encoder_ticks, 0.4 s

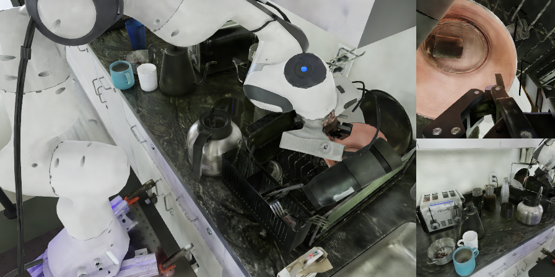R joints 55 11 -71 -130 59 155 -94, 609 -153 173, 55 7 -83, -43 88 -21, 33. Camera 21 -498 775, 38 59 -71, 85 -53 0
2676,2173,1245,569,2719,3815,979,33

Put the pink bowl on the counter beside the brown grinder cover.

2604,2235,1300,597,2781,3768,940,26
